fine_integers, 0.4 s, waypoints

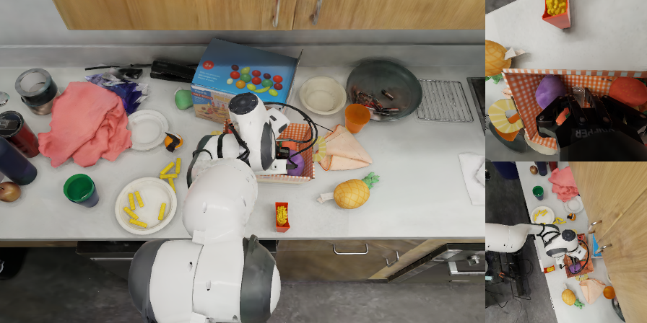R 684 -120 31, 4 -25 -97, 5 97 -24, 33. Camera 157 -56 1073, 46 2 -89, 4 -100 0
68388,-12030,3054,674,30697,-3812,3285

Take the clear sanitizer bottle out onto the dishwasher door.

64450,-10456,10506,-167,34666,-4070,0
